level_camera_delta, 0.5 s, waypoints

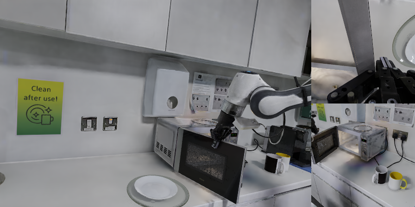R 292 241 838, -17 95 27, -83 1 -55, 0. Camera 474, 1 10 99, 99 -11 0

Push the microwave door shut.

R575499547502505502500
